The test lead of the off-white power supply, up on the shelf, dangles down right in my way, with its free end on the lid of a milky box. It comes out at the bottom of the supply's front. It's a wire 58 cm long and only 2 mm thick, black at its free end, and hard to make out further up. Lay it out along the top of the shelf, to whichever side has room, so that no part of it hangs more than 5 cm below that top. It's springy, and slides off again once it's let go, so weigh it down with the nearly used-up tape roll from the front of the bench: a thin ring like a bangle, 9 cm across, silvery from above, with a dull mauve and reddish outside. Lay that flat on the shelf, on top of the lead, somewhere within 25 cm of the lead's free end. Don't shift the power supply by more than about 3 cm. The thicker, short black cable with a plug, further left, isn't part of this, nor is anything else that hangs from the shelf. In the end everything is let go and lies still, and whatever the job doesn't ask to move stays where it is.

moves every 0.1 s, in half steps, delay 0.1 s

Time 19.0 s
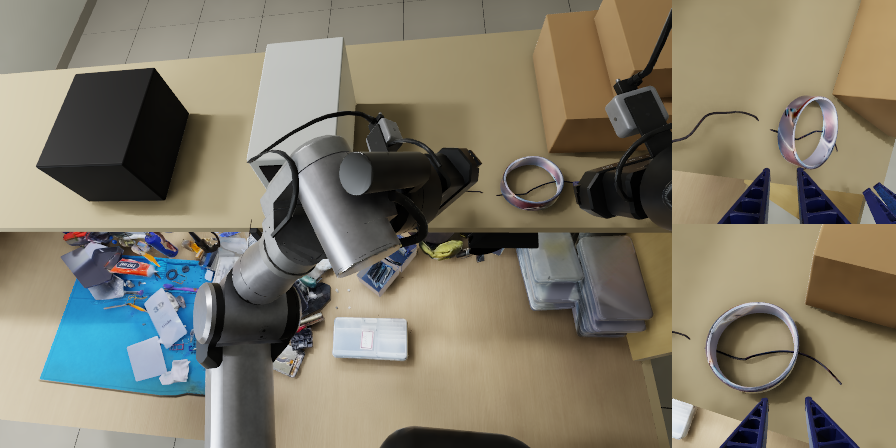C564 R563635320485579560597501524025e591590220 L525634323553571547567432528019e445631280

R500482476 L492480476
R498492492 L500490492
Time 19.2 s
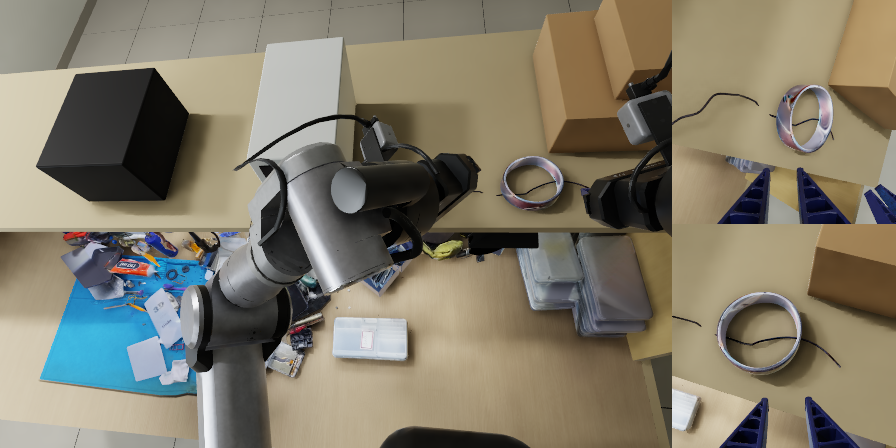C564 R563632316484579560597501524025e592590217 L524630319552571548568432527019e443628279

R500498498 L500500498
hold
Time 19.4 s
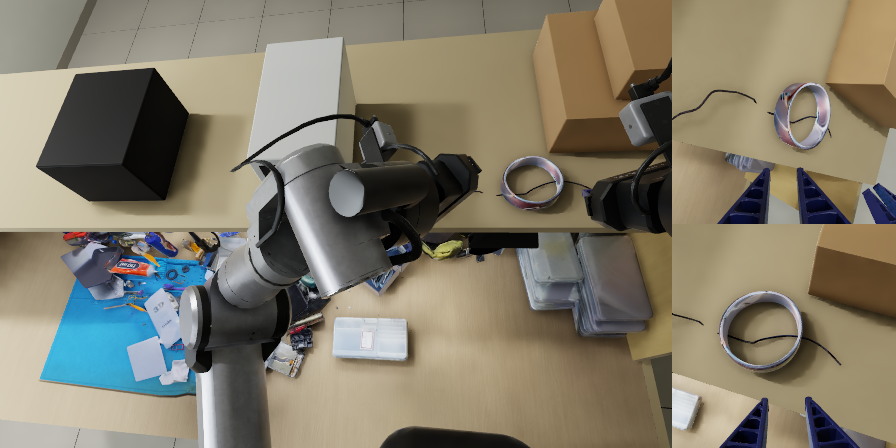C564 R563632316484579560597501524025e592590217 L523630319552571548568432527019e443628279

hold
hold
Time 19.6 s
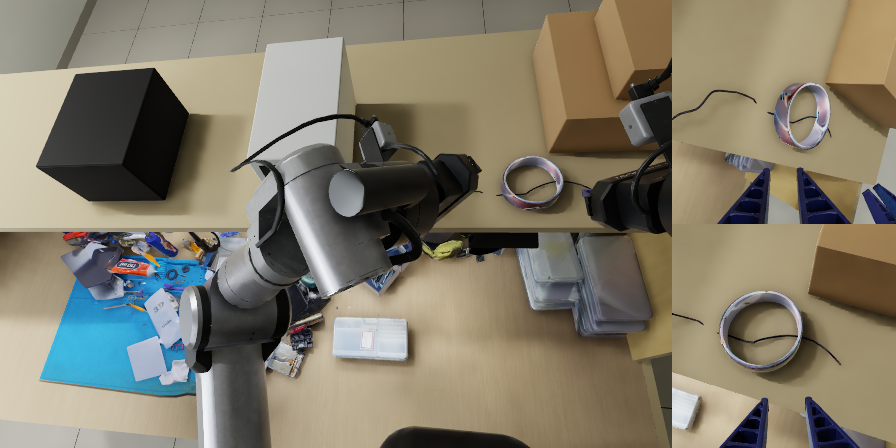C564 R563632316484579560597501524025e592590217 L523630319552571548568432527019e443628279

hold
hold
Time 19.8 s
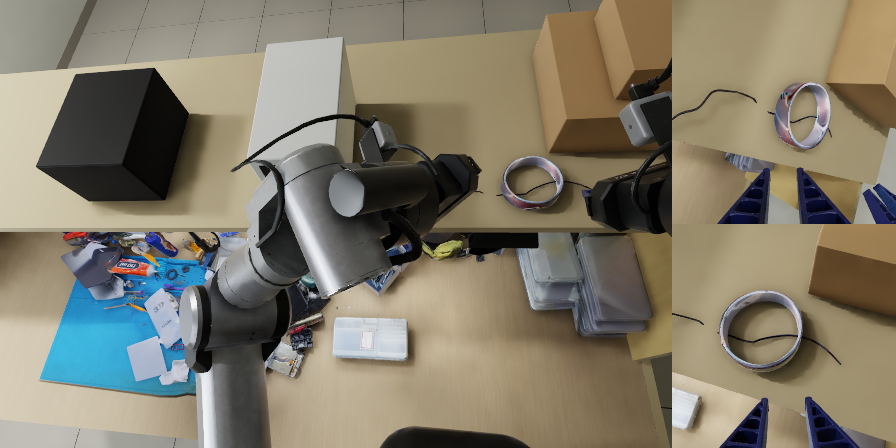C564 R563632316485579560597501524025e592590217 L523630319552571548568432527019e443628279

hold
hold
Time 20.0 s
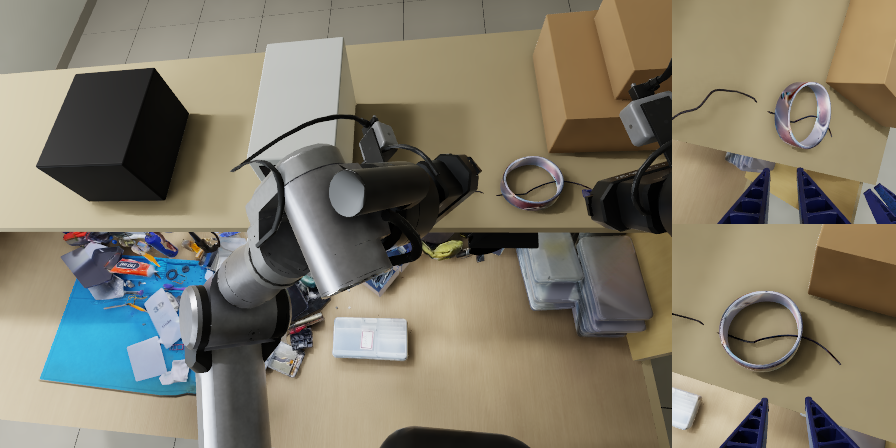C564 R563632316485579560597501524025e592590217 L523630319552571548568432527019e443628279

hold
hold
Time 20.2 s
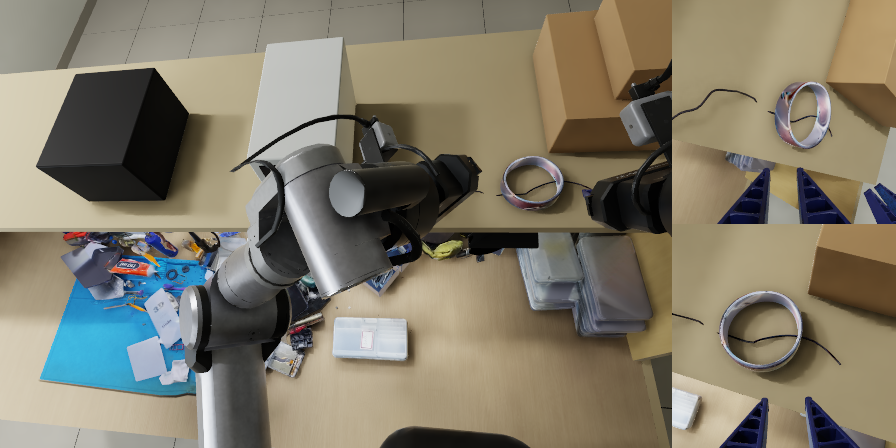C564 R563631316485579560597501524025e592590217 L523630319552571548568432527019e443628279

hold
hold
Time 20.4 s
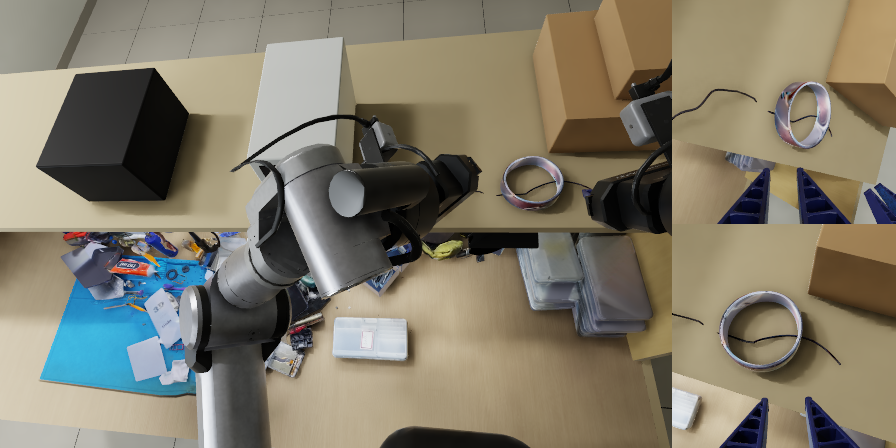C564 R563631316485579560597501524025e592590217 L523630319552571548568432527019e443628279

done
